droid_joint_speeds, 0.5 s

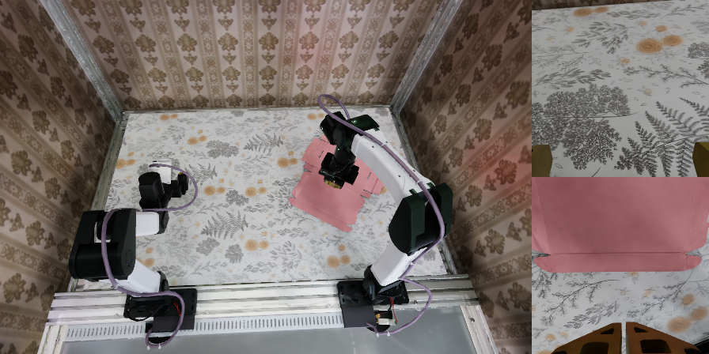R joints 19 97 88 -81 0 50, 288 -208 166, -1 0 -100, -53 -85 1, 0. L joints 1 89 23 41 0 3, 390 312 86, 90 1 -43, -1 -100 -5, 74. Camera -146 25 935, 52 -3 -86, -5 -100 1

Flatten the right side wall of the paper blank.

[0.00, 0.01, 0.00, -0.01, 0.00, 0.00, 1.00, 0.04, 0.01, 0.00, 0.03, 0.01, 0.00, 0.10]
